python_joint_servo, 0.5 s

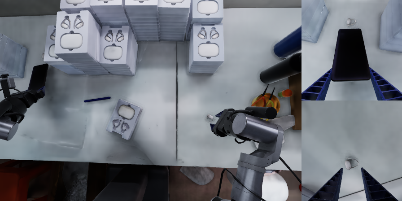R joints -19 -47 -6 -67 -56 82 16, 336 -455 47, 7 11 -99, -85 53 0, 43. L joints -14 46 -13 -97 22 56 52, 473 381 101, 64 13 -76, 19 -98 0, 78. Camera 328 -237 868, 12 9 -99, 2 -100 -9
right.servo_j([-0.333, -0.814, -0.108, -1.170, -0.972, 1.434, 0.274])
right.gripper.move(0.043)
left.servo_j([-0.237, 0.811, -0.233, -1.690, 0.392, 0.973, 0.907])
left.gripper.move(0.078)

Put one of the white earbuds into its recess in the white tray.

right.servo_j([-0.335, -0.811, -0.115, -1.156, -0.973, 1.430, 0.282])
right.gripper.move(0.040)
left.servo_j([-0.237, 0.812, -0.234, -1.691, 0.391, 0.973, 0.907])
left.gripper.move(0.038)
